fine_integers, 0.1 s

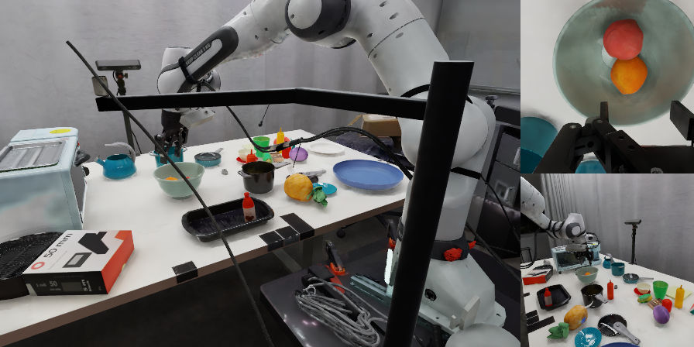R 680 349 132, 16 12 -98, -62 78 0, 67. Camera -338 570 485, 82 -44 -38, -48 -88 0
67955,34928,13245,-9700,27854,983,6670

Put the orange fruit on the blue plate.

68002,34865,11046,-12696,26688,1301,6708
